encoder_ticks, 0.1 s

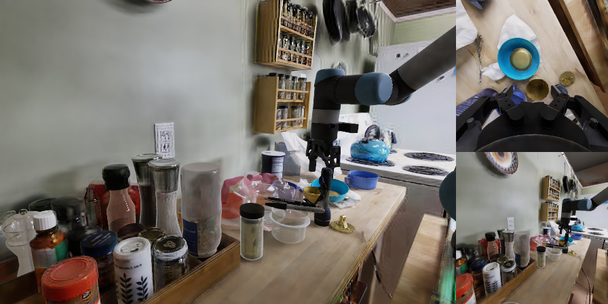R joints -196 -97 133 -127 -90 109, 390 26 108, 1 0 -100, -82 58 0, 85. Camera 91 744 320, 68 -71 -20, -72 -69 1
-184,947,3563,607,1023,3287,85

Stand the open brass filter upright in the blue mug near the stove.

-137,973,3573,572,1023,3225,85
